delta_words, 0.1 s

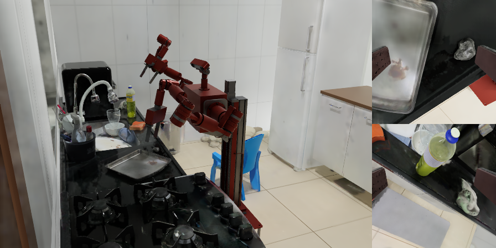R -290 506 2345, -55 81 -21, -72 -34 60, 94. L -188 683 1657, -22 97 -6, 35 13 93, 94. Base. Head 11 39. Camera 785, 0 34 94, 100 0 0

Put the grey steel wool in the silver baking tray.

R right 0 tipaway 0 L right 15 down 30 away 24 tipaway 2 ccw 5 tipright 7 B500500500 E500500
